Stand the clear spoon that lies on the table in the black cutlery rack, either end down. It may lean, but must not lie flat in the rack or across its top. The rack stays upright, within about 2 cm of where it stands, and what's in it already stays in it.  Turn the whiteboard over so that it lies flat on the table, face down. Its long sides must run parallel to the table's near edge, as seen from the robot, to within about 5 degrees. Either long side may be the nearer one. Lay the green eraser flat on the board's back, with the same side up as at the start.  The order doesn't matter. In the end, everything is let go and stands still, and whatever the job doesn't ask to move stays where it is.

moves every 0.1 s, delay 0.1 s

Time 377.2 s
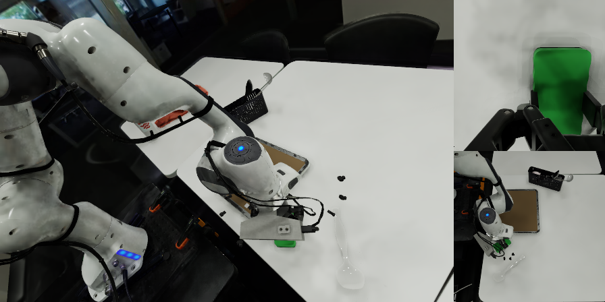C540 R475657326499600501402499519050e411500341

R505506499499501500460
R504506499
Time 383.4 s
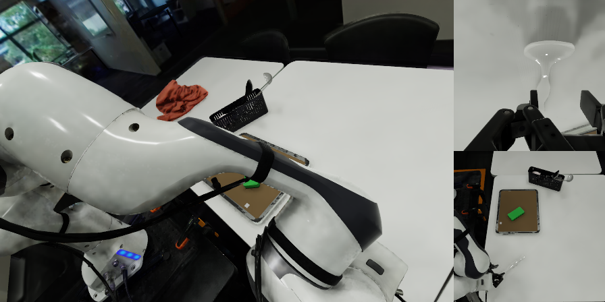C540 R505645297507585553401499514051e420511305

R508497510503495499500
R505488505502496499500
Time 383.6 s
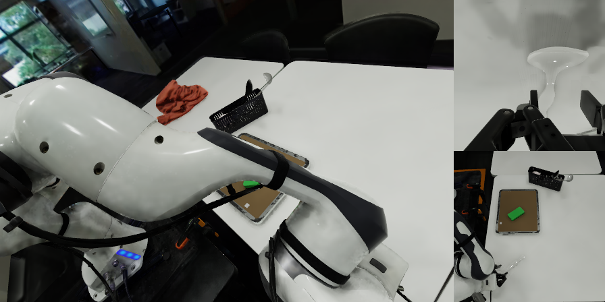C540 R506651300506584554401498513051e423517304

R503487503502497499500
R500489504502497499500
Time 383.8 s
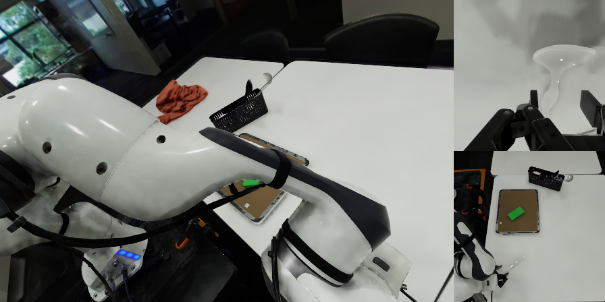C540 R507651300506584554401499512051e423517304

R498491502501497500500
R497494501
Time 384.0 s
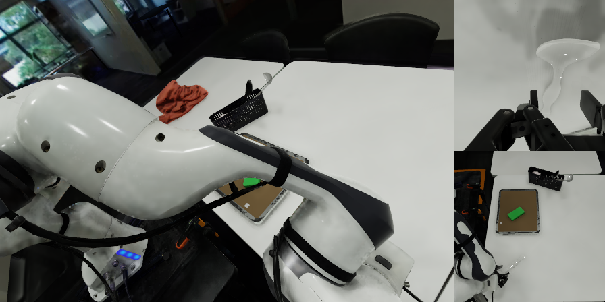C540 R508650301506583556401499511051e423517304

R497495500
R497497500
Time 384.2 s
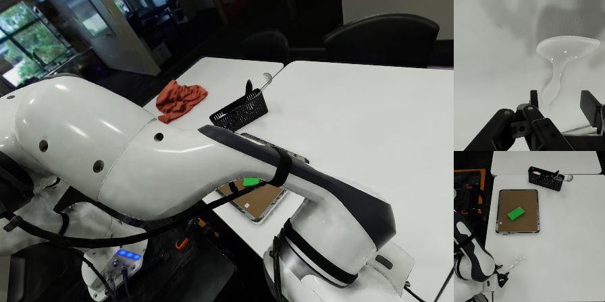C540 R508649301505583556401499510051e423517304

R497498501
R497500501
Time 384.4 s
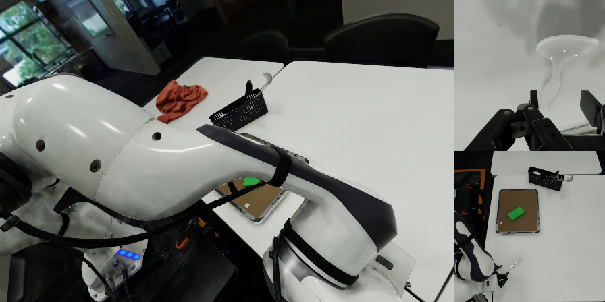C540 R508648300505582556400500510051e423517304

R497501501
R497501501
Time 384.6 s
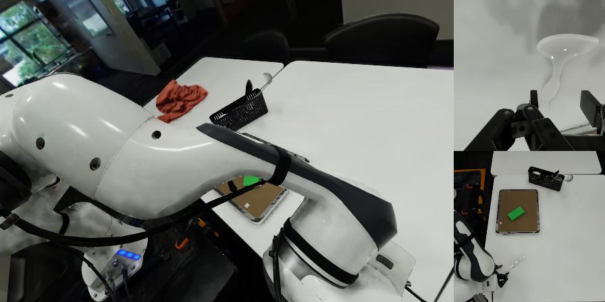C540 R508648301505583556400500509051e423517305

R497501500
R497501500
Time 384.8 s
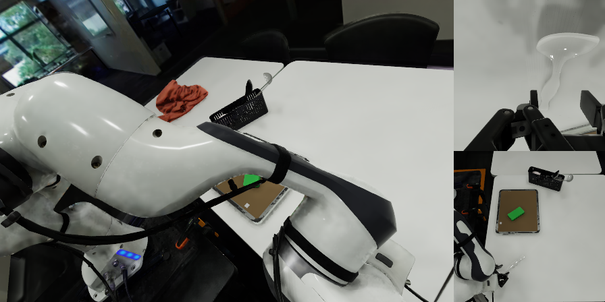C540 R508648301505583556400499509051e423517305

R498500499
hold
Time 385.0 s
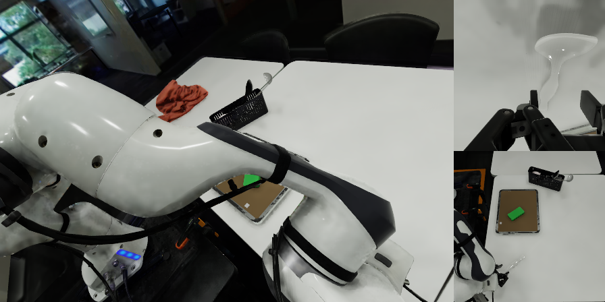C540 R508648301504583556400499509051e423517305

hold
hold
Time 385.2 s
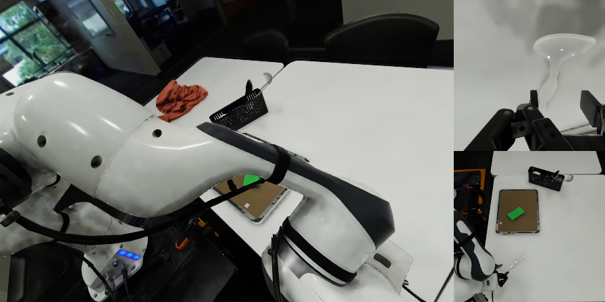C540 R507648301504583556400499509051e423516305

hold
hold
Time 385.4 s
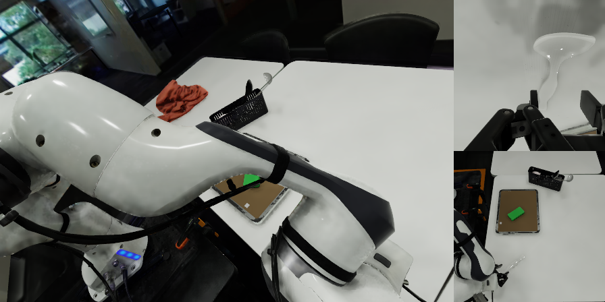C540 R507648301504583556400499509051e423516305

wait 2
R501509502
R501516504500501500500
R502523508500501499492
R504529511500502499492
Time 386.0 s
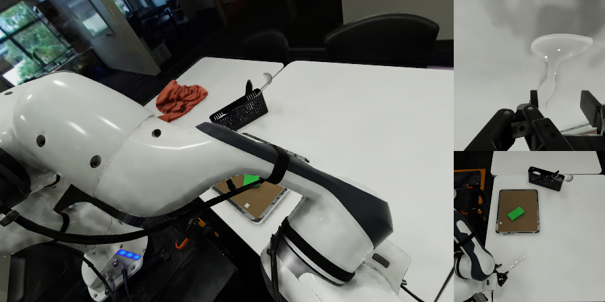C540 R506649301504583556400498509050e423516305

R506529512500501499491
R508526512
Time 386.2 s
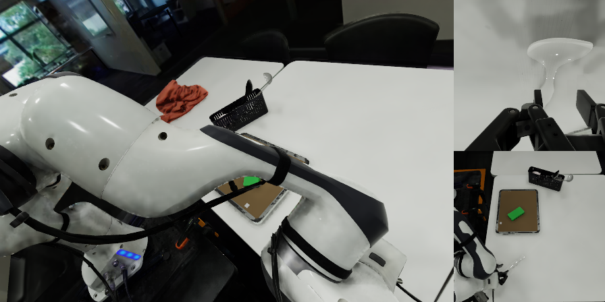C540 R506651302504583555400498509042e423517305

R509518509501501498494
R511512505501502497500
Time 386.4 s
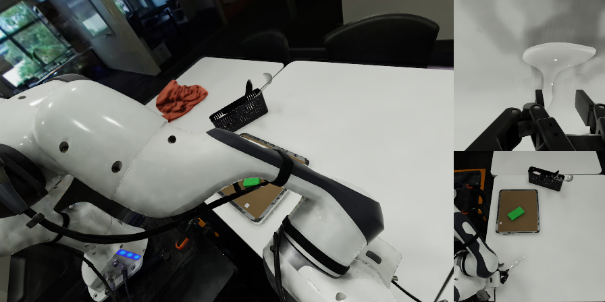C540 R505655304503583555400497509040e424519306

R512508502501502497460
R511507501501502497464
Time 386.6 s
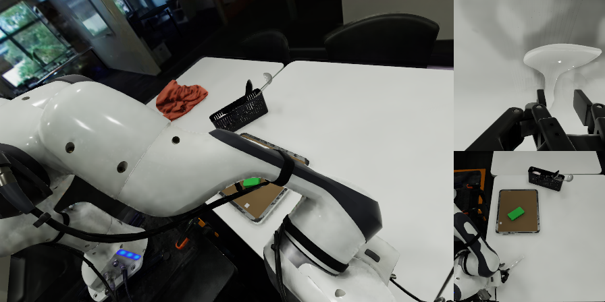C540 R505656305503584555400497509036e424519306

R511507502501501497465
R510507502501501497474
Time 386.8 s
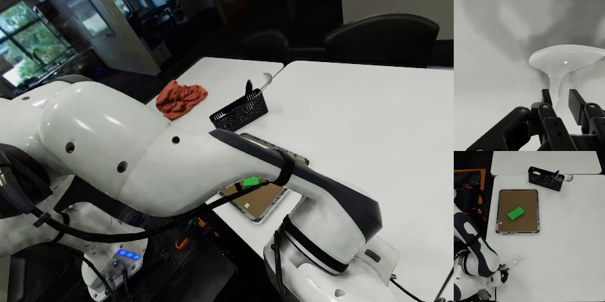C540 R505656305503584555400498509021e425519306

R509507502501501498484
R507507500501501499487
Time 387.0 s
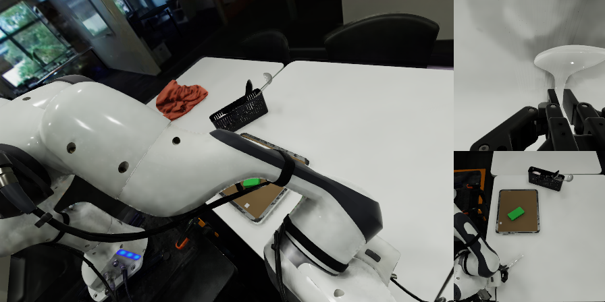C540 R506656305504583555400499510013e425519306

R505493501500500499487
R502480502499498499487
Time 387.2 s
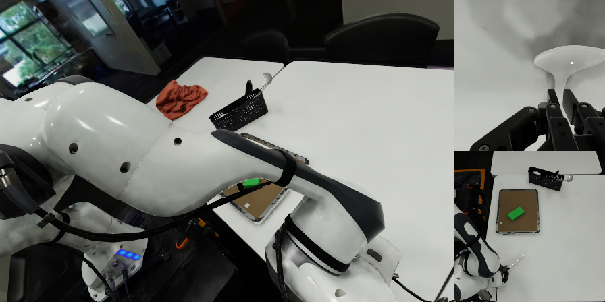C540 R507656305505583555401499510013e425520306

R498458507498496499490
R495436511496493499490
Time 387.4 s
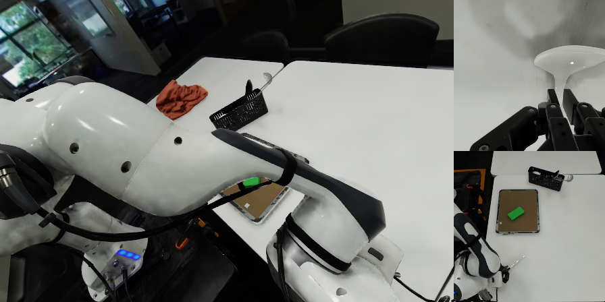C540 R508655305506583555400500510013e425519306

R487421526492487498490
R477413540489482498490
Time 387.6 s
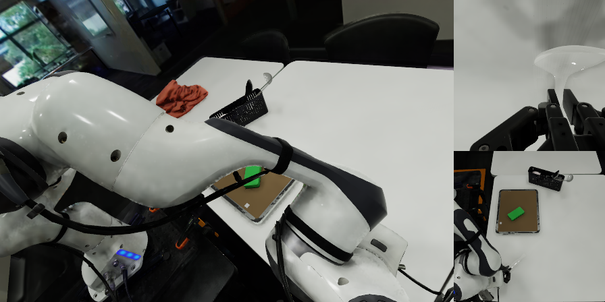C540 R511649307506584554400504506013e423516308

R465420559484476498490
R457431570480472497490
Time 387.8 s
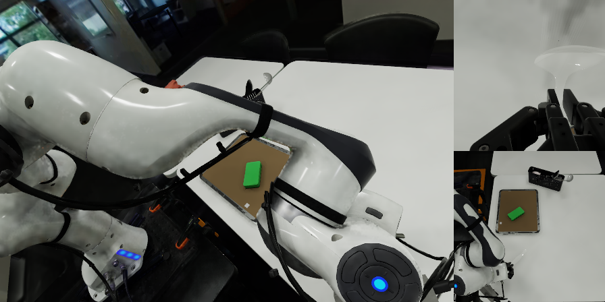C540 R511637313504586550400507495013e419508312

R452443576478470495490
R449450578477469493490
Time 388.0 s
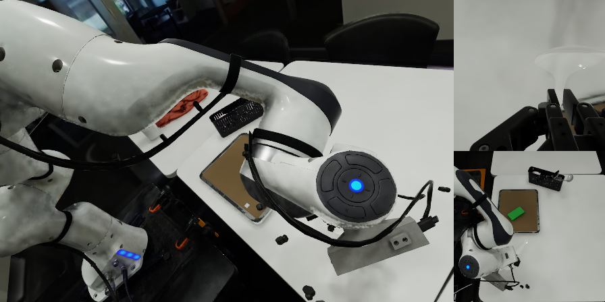C540 R509628324499591542403509479013e414500319

R447455575477469491490
R447456571478469489490
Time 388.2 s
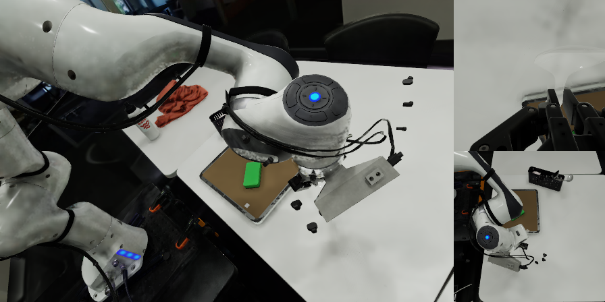C540 R504622338497595531409510461013e408493326

R446457568480469487490
R446457567481470485490
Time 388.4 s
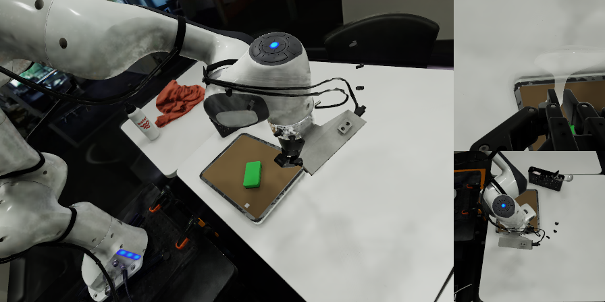C540 R499616351499598520418511444013e401488332

R446459567483470483490
R445460567484470482490
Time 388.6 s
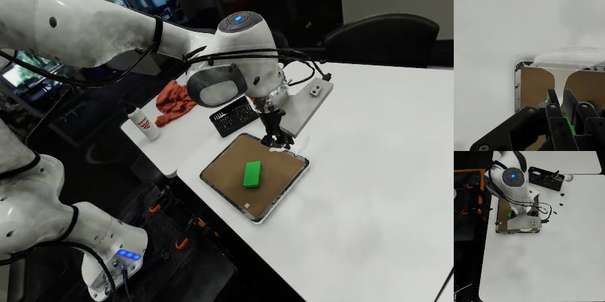C540 R496612361503599513427511433013e395484335

R444463566486471481490
R444465565487471480490
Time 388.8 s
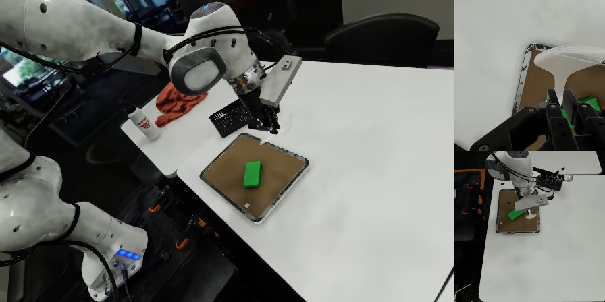C540 R488606377513599504445511417013e386480337

R444468564489471478490
R444470564490471477490
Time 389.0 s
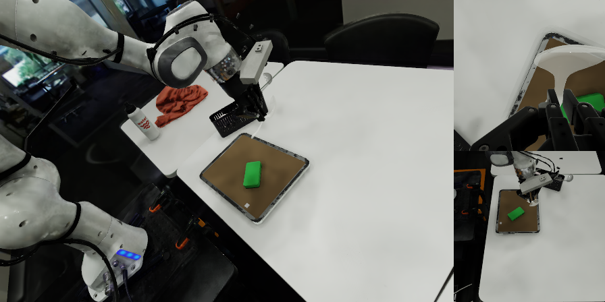C540 R482601389524597501461510409013e380478338

R446474564493472477490
R448477563494473477490
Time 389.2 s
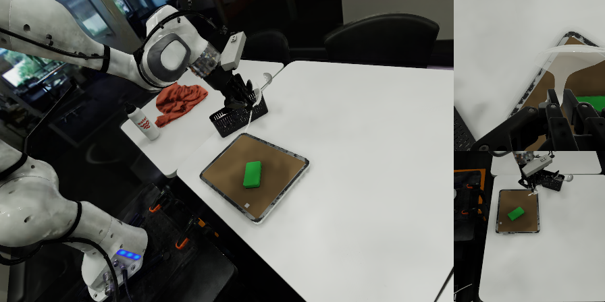C540 R475597402536593501479509403013e375476338

R454482563496477479490
R461486563497480481490
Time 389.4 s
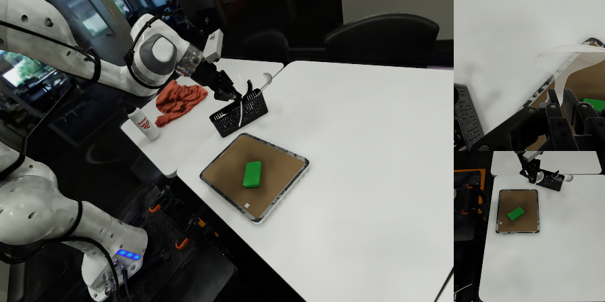C540 R467594414546589505495508400013e372475339

R469491564498484484490
R478494566498487486490
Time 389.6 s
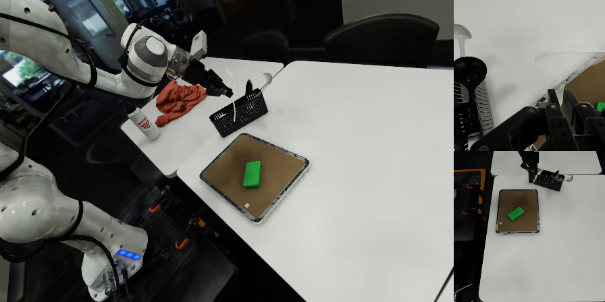C540 R462593422552585508505506400013e371475340

R487499567498490488490
R494504568497492489490
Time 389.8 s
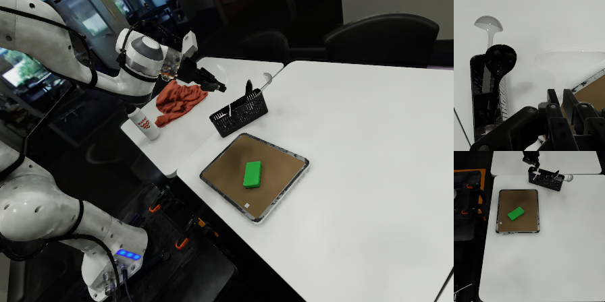C540 R456592433557581514516506401013e371476342

R498507568497495491490
R501508568498496491490
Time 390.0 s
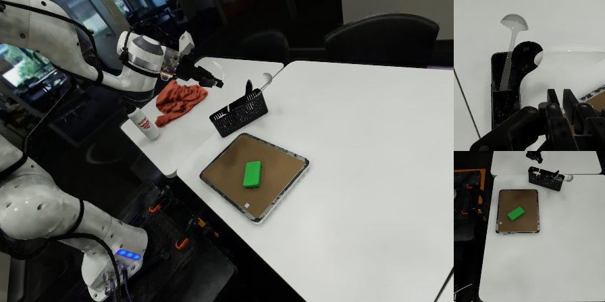C540 R452592446559578517524504403013e373478349

R503507560498497492490
R505506551499498492490
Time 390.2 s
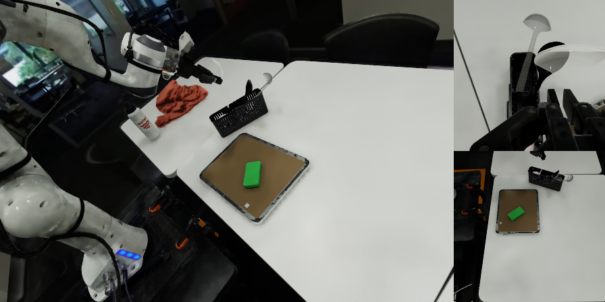C540 R451594457561577519527502404013e375482355

R508502531499500494490
R510498515500502495490
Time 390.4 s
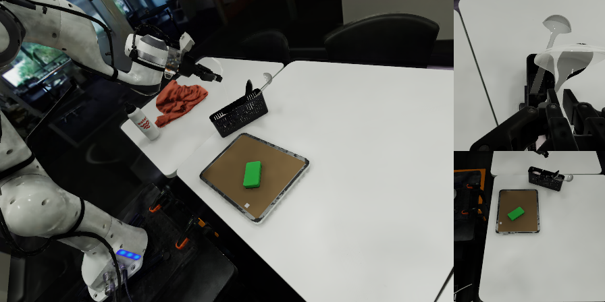C540 R450596465561576520530501405013e377485360

R510495503500503495490
R509492497500503495490
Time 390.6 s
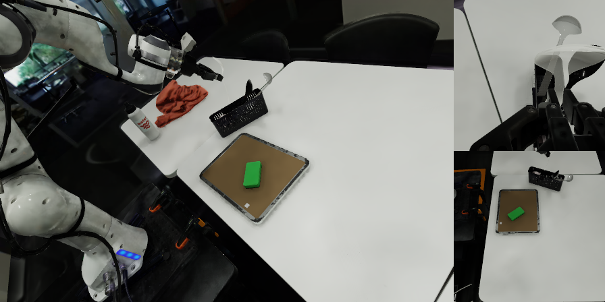C540 R450597468562576521531501405013e378486362

R508491495500503495490
R507492494500503496490
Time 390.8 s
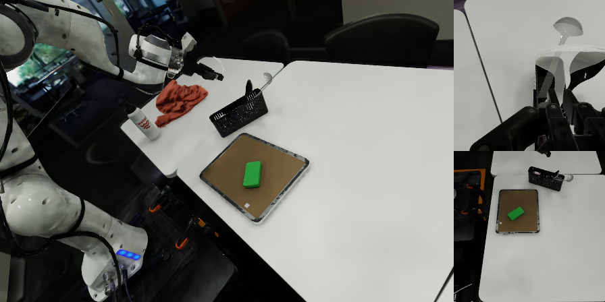C540 R450597469562576521531501405013e378487363

R505493495500503497490
R502494495
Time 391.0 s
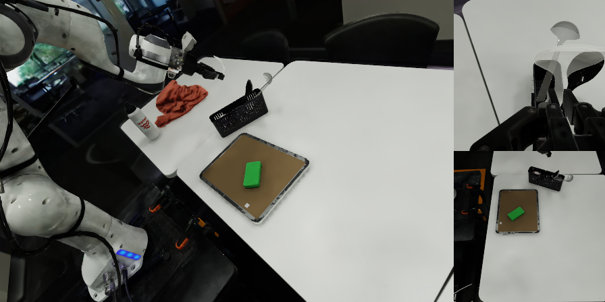C540 R452596468564574520529500404013e378487363

R500495497
R499496497
